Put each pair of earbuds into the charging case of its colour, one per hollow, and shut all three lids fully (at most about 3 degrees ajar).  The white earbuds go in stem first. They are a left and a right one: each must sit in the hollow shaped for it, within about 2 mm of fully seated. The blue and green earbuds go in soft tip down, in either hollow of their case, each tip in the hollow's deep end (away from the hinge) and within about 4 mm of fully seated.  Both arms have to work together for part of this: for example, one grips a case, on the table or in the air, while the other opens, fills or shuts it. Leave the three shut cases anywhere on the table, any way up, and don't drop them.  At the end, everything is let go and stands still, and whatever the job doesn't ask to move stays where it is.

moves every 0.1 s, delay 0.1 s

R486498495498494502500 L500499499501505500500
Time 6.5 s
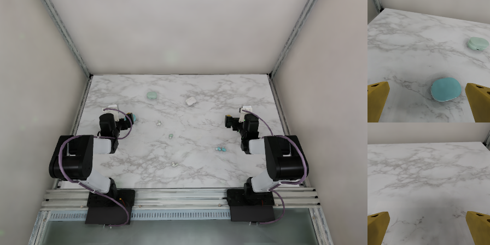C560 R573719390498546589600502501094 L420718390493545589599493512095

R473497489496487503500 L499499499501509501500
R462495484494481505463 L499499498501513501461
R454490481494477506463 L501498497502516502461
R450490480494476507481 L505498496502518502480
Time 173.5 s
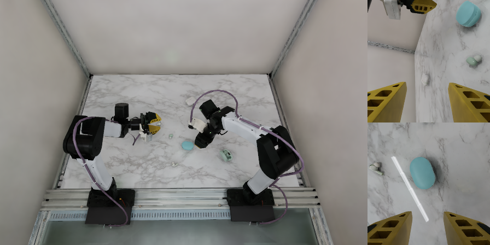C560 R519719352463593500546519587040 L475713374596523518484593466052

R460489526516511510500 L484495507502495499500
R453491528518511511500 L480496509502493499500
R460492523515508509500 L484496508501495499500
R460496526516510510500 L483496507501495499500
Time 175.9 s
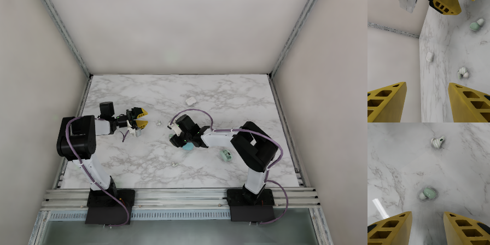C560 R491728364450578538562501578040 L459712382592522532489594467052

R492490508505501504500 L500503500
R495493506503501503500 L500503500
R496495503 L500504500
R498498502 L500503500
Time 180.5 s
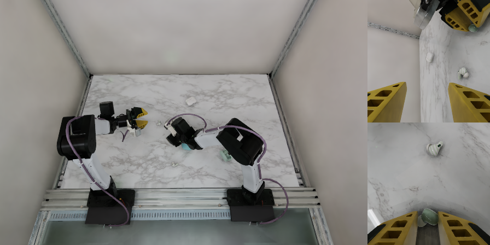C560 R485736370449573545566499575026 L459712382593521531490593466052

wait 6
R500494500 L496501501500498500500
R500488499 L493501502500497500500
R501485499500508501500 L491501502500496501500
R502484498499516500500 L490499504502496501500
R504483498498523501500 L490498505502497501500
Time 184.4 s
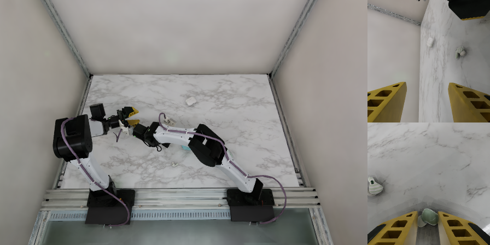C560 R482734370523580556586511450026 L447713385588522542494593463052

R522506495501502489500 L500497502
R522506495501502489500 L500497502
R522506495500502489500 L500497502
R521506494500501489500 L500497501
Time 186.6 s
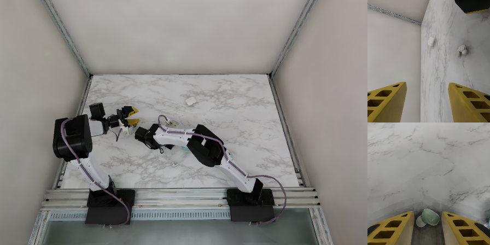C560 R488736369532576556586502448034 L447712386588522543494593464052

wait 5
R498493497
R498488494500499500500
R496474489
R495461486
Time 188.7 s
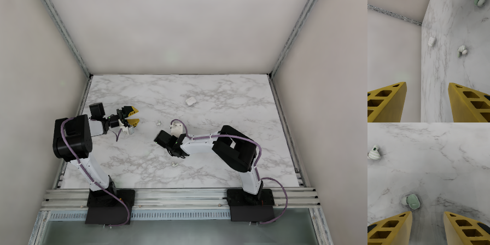C560 R494732364494576565600502506040 L447712386588522542494593465052

R480465515510469514500
R480463515511468515500
R480461514512468515500
R480460513513467515500
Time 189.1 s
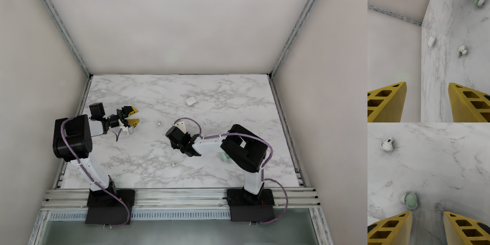C560 R495733366474576560594506532040 L447712386588522542494593465052

R480460512513467515500
R481459511513467516500
R482458510514466516500
R483458509514466515500
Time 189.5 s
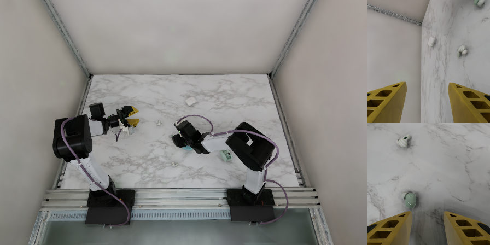C560 R496733368456573551582511556040 L447712386588522542494593465052

R482458508515465515500
R483458507515465515500
R484461505515465515500
R486464504514465514500
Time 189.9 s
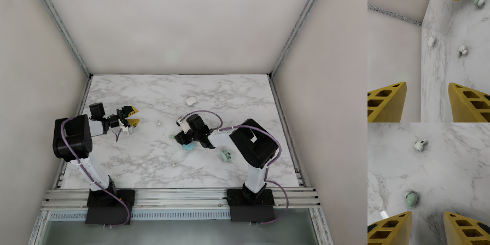C560 R496731370439569539564514576040 L447712386588522542494593465052

R485466504514465514500
R485469504514465513500
R487474502513465512500
R490479499511465510500
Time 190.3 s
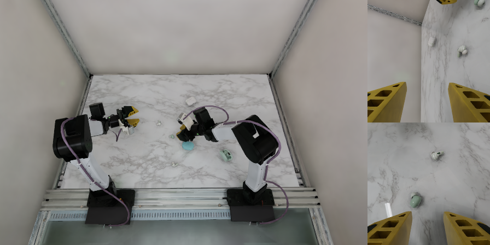C560 R495728371425562523539513591040 L447712386588522542494593465052

R492482498510465510500
R494483496509465510500
R496485493508465509500
R497487491507465509500
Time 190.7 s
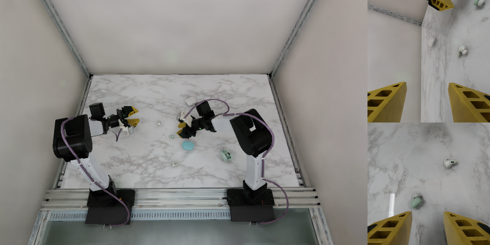C560 R494728373419558504511509599040 L447712386588522542494593465052

R498488489506466509500
R499490488505467509500
R499491486503472509500
R499492486502478509500
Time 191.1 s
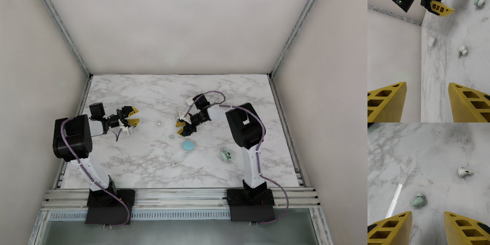C560 R493728373420557482481503598040 L447712386588522542494593465052

R499492485501482509500
R497491488500484509500
R495489492501487509500
R496487494500491508500
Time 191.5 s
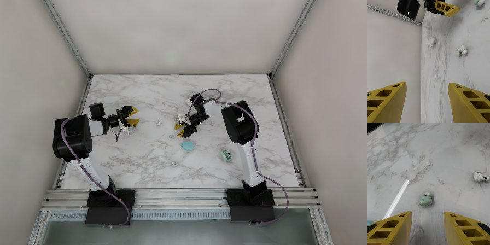C560 R493731370423556470464502593040 L447712386588522542494593465052

R498485495499495508500
R497484497499497507500
R496484499499498508500
R496484500499498508500
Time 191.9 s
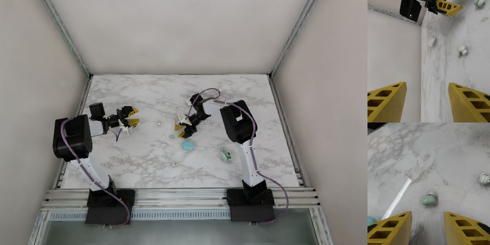C560 R493731369424555466460501592040 L447712386588522542494593465052

R496486501499499507500
R497489501499499505500
R498494500
R499497500
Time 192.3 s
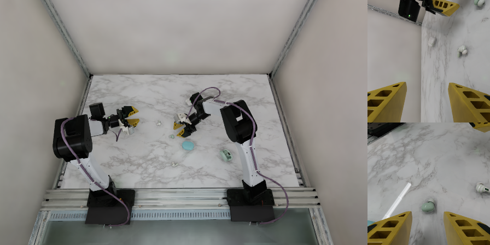C560 R491728369421551465458499591040 L447712386588522542494593465052

hold
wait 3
R497508499
R494513499500500501500
R494515499
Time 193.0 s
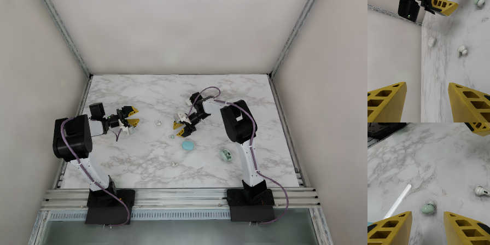C560 R491727369421550464458499591040 L447712386588522542494593465052

R493516499
R492513498
R491512496
R492513494
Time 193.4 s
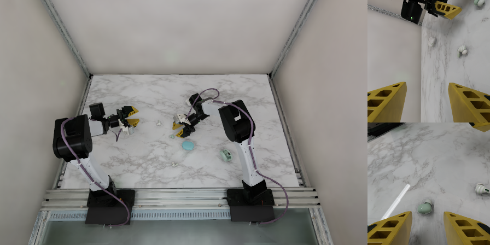C560 R490730370420549465458498591040 L447712386588522542494593465052

R493515494
R495513495
R496512495
R497510495
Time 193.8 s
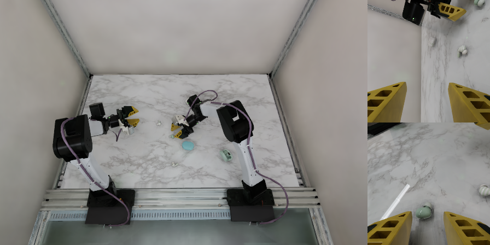C560 R488732369420549465458497591040 L447712386588522542494593465052

R497510495
R497510495
R497509495499501500495
R498509495499501500495
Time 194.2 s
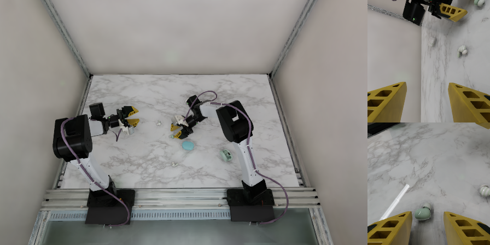C560 R488733369420549465458497591039 L447712386588522542494593465052

R498508495499500500492
R498507496499500500494
R498506496
R499506496
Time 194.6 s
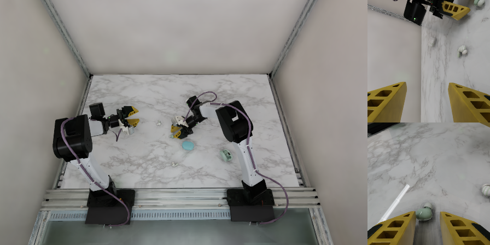C560 R487734369420549465459498591031 L447712386588522542494593465052

R500504498
hold
R500501500500500500495
R500500500500500500495
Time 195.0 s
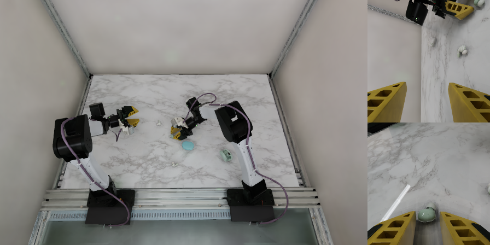C560 R487735368420549464459499591030 L447712386588522542494593465052

R500500500500500500492
R501500500500500500493
hold
hold
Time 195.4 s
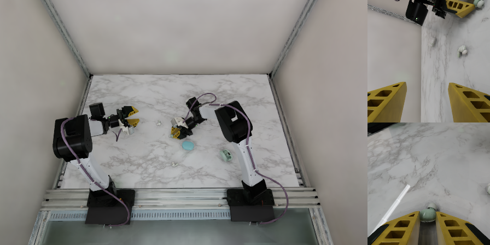C560 R487735368420549464459498591021 L447712386588522542494593465052

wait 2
R500500500500500500495
R500500500500500500495
R500500500500500500492
R500500501500500500495
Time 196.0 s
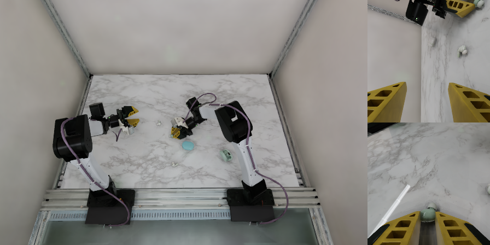C560 R487735368420549464459498591019 L447712386588522542494593465052

R500500501500500500495
R500500501501500500506
hold
hold
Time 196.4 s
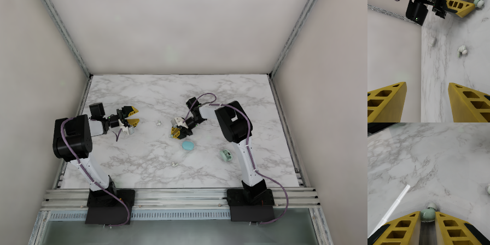C560 R487735368420549464459498591019 L447712386588522542494593465052

hold
R501494499
R501488499499500500500
R503480503495505494500
R506473508491509489500
R510466510488513485500
R512459512488515482500
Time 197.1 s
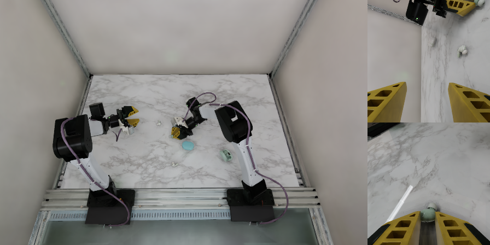C560 R488735367421550464462507592019 L447712386588522542494593465052

R516456510488516481500
R521455511488516481500
R527459507488517480500
R532462504487517479500
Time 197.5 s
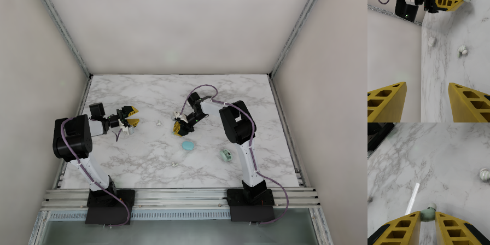C560 R491728369425557466476525594019 L447712386588522542494593465052

R536465499487517478500
R538465496487516478500
R541467494488516478500
R543467492488516479500
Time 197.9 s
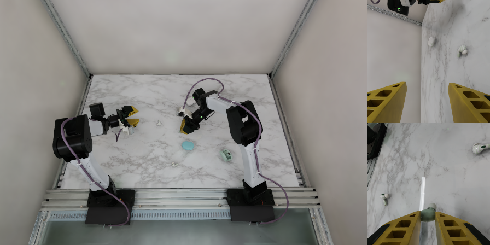C560 R500723368432565466496543590019 L447712386588522542494593465052

R545469490488516479500
R548472487487516479500
R551477482486516478500
R553480478485516477500
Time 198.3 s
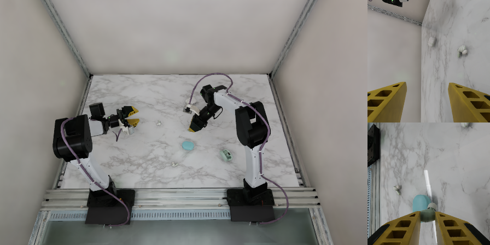C560 R511717367438571468518553583019 L447712386588522542494593465052

R555483475485516477500
R554484474485515477500
R555486472485515477500
R554487472486515477500
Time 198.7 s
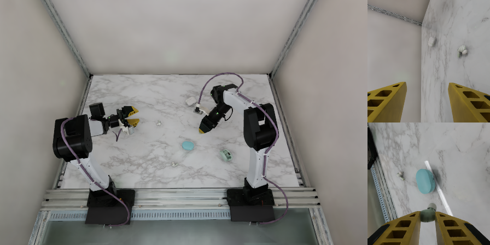C560 R523715363445576466537559571019 L447712386588522542494593465052

R554488470486515477500
R552489469486515477500
R550491469486515477500
R549493468485515477500
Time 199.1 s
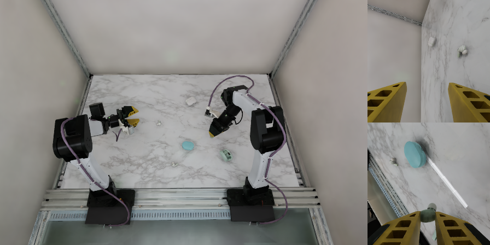C560 R538715356453580463560560553019 L447712386588522542494593465052

R547495468485514476500
R545497468485514475500
R541499469486514475500
R538500469486514475500
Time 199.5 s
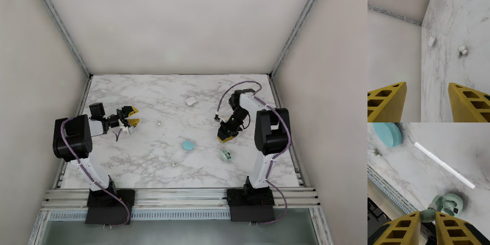C560 R548718350462582457577554534019 L447712386588522542494593465052

R534501471486514475500
R529502473487513476500
R523498479490510481500
R518500482491508482500
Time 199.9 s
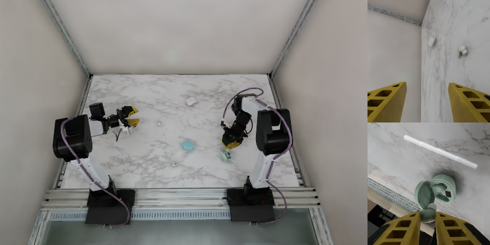C560 R555722343470582451589542516019 L447712386588522542494593465052

R515501485493507484500
R513503485493506484500
R512503487493505485500
R511502490495503487500
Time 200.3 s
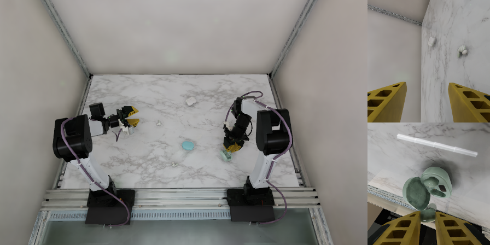C560 R557724341474581448594533505019 L447712386588522542494593465052

R509503491495501490500
R509505491496500492500
R509504492496499493500
R509503492497498494500
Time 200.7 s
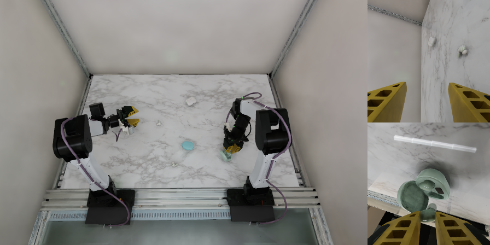C560 R557726340475581447596529501019 L447712386588522542494593465052

R508502493497498494500
R508500492497498494500
R509499492497498494500
R509498491497498495500
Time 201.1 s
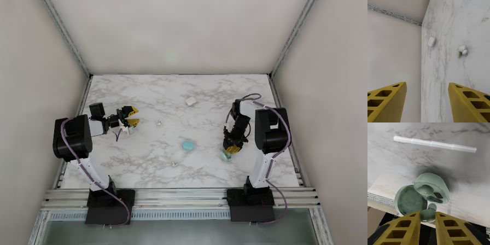C560 R557727340475581447596529500019 L447712386588522542494593465052

R509497491497498495500
R509497491497497495500
R509496492497497495500
R508496493497498495500
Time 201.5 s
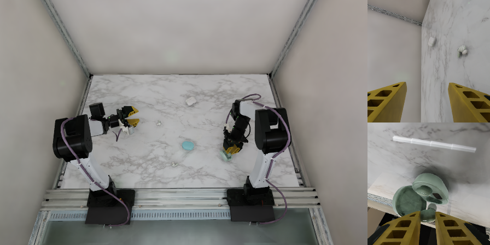C560 R557728340476581447596528501019 L447712386588522542494593465052

R506496493497498496500
R504495493497499497500
R502495493497500498500
R501496495
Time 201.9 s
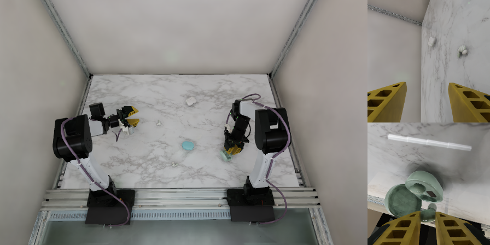C560 R559728339480582446597525502019 L447712386588522542494593465052

R500497497
R499498499
hold
hold
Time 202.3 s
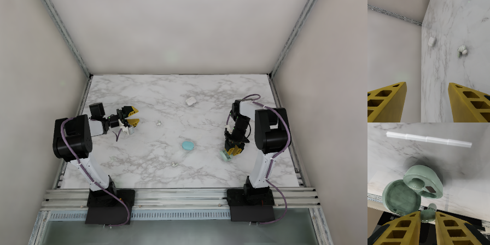C560 R559727338481581444597524501019 L447712386588522542494593465052

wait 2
R499500501504501500500
R499501501508502498500
R498501504510503498500
R497503511513503498500
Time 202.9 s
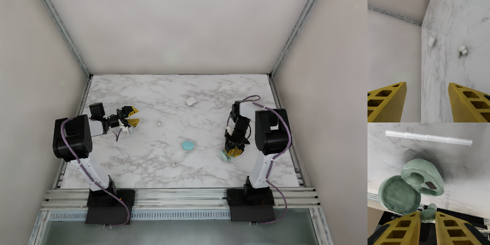C560 R559726335481581444597523500019 L447712386588522542494593465052

R498505515512502499500
R499507514511502499500
R499508513509501499500
R499509513508500500500
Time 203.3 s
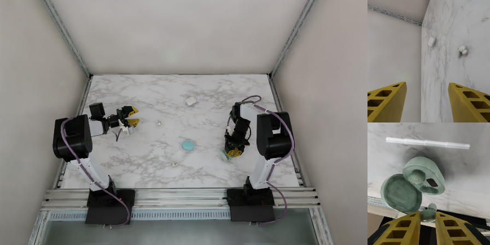C560 R559726335482584448598521499019 L447712386588522542494593465052

R499511513508500500500
R499512513507500500500
R499513512507500500500
R499512513506500501500
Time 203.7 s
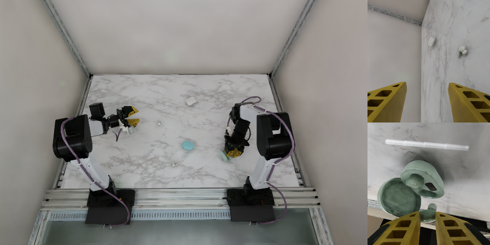C560 R559728336482585450598520499019 L447712386588522542494593465052

R499512512506500501500
R499512512506500501500
R499511511505500501500
R499511511505500500500
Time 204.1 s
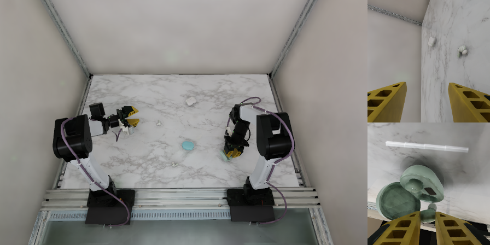C560 R559729336482585451598520499019 L447712386588522542494593465052

R499510511505500500500
R499509511504500500500
R499509510504499500500
R499508510504499501500
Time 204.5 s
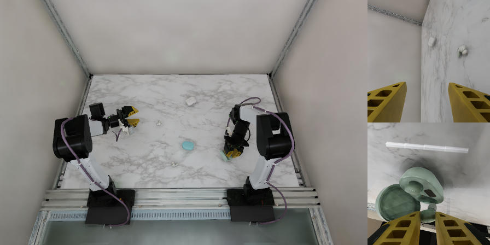C560 R559729336482586452598520499019 L447712386588522542494593465052

R500508509503499500500
R500506506
R500504504
R500501503
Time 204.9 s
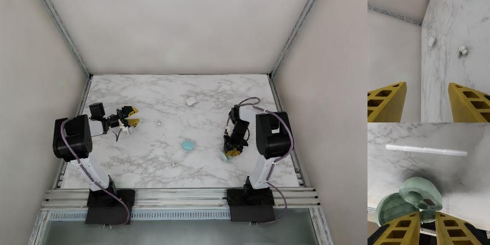C560 R559731338482587454598520500019 L447712386588522542494593465052

hold
hold
hold
R500499501500500501514
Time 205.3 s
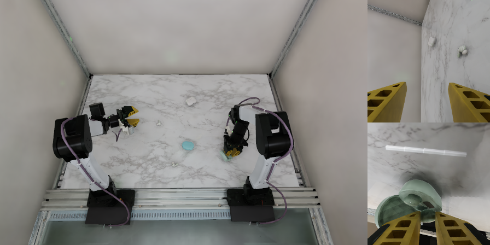C560 R559732339483587454598520500019 L447712386588522542494593465052

hold
R500499501501500501496
R500499501501500501492
R500499501501500501493
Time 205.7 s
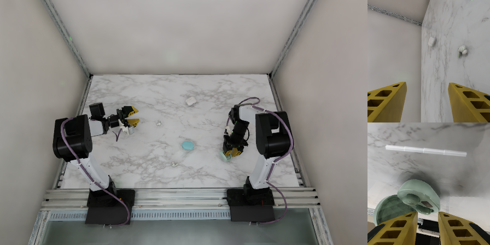C560 R559732338483587454598520500024 L447712386588522542494593465052

hold
hold
hold
hold
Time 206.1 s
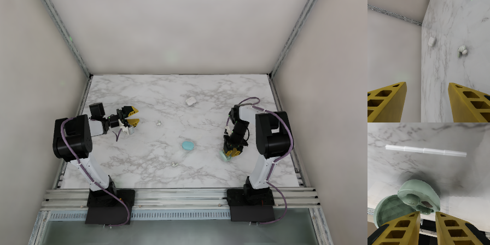C560 R559732339483587454598520501020 L447712386588522542494593465052

hold
R499499500500500500504
hold
hold
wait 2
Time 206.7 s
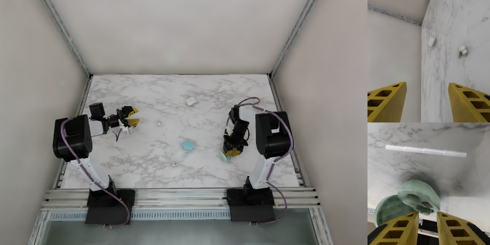C560 R559732339483587454598520501023 L447712386588522542494593465052

hold
R501493501
R502487502499501500500
R503477504
R504469504
R504466499501496505500
R503465495504492509500
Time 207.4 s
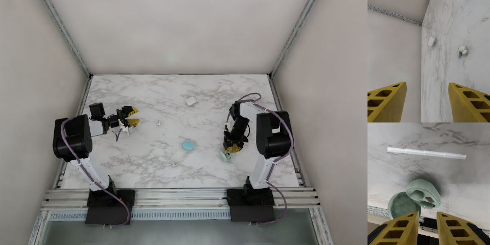C560 R559727343482588456598521502023 L447712386588522542494593465052

R502467491507488513540
R500469493508486515540
R498476496509484516539
R497482498510483517521
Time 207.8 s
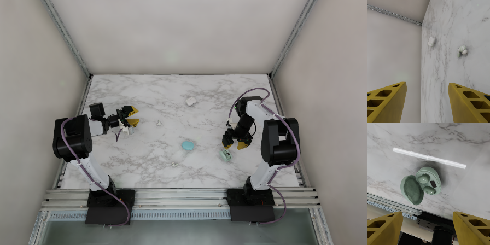C560 R559720343478590462595529512062 L447712386588522542494593465052

R496491499511483517510
R495499498512483517500
R494508496510486515500
R494513497508489512500
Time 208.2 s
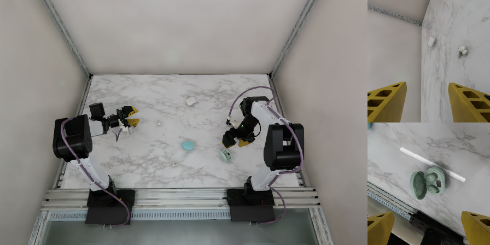C560 R559716343469590468586541531083 L447712386588522542494593465052

R494513501507492510500
R495511503507494508500
R495511503506495507500
R496511502505496507500
